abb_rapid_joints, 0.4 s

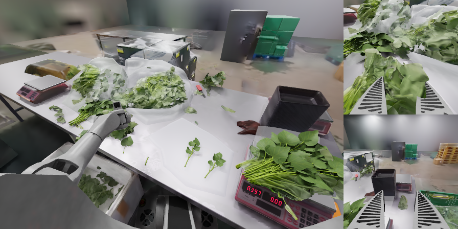R joints -149 -5 93 -138 67 -40 26, -20 -654 419, 89 -30 -35, -32 -95 0, 81. L joints 64 22 16 -74 -47 31 37, 479 370 52, 73 30 -62, 38 -93 0, 84. Base. Camera -227 28 659, 78 1 -63, 1 -100 0
T_ROB_R: MoveAbsJ [-148.9,-5.1,92.9,-138.1,66.6,-40.4,26.4], vmax, fine, tool0;
T_ROB_R: g_MoveTo 80.8;
T_ROB_L: MoveAbsJ [64.2,21.5,16.3,-74.5,-47.0,31.3,36.9], vmax, fine, tool0;
T_ROB_L: g_MoveTo 83.8;
Set_base [0.0,0.0,0.0];

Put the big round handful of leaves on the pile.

T_ROB_R: g_MoveTo 81.8;
T_ROB_L: MoveAbsJ [63.9,21.2,16.4,-74.4,-47.0,31.2,36.8], vmax, fine, tool0;
T_ROB_L: g_MoveTo 15.0;
Set_base [0.0,-0.1,0.0];
